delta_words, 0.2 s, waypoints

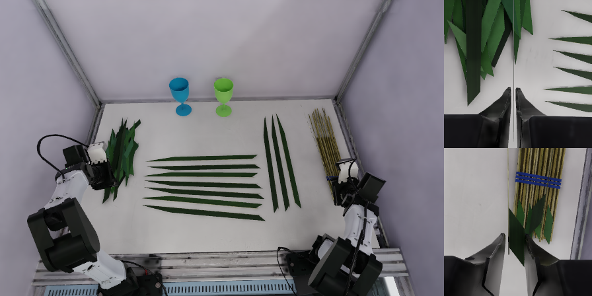R 414 909 400, 3 69 72, 97 -18 14, 21. L -401 902 439, 13 85 52, 97 -21 11, 2. Camera 985, -1 84 55, 100 1 0

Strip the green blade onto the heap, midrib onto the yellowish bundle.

R right 68 down 16 away 26 tipaway 3 cw 6 tipleft 7 close 10 L left 30 down 16 away 28 tipaway 5 cw 6 tipright 1 close 2
